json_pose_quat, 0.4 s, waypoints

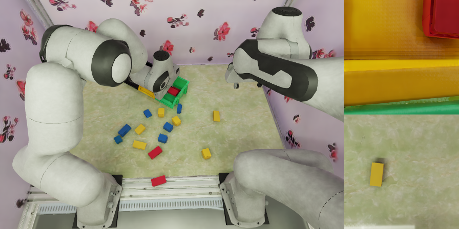R 327 -305 316, -2 -3 -100, 4 -100 3, 78. L 523 7 49, 13 -9 -99, 82 -55 16, 31. Camera -115 1 851, 51 -1 -86, -2 -100 0
{"right": {"position": [0.327, -0.305, 0.316], "rotation": [0.015, 1.000, 0.017, -0.009], "gripper": 0.078}, "left": {"position": [0.523, 0.007, 0.049], "rotation": [0.073, 0.880, 0.468, 0.037], "gripper": 0.031}}

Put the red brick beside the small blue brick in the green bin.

{"left": {"position": [0.527, 0.006, 0.040], "rotation": [0.074, 0.879, 0.470, 0.039], "gripper": 0.012}}
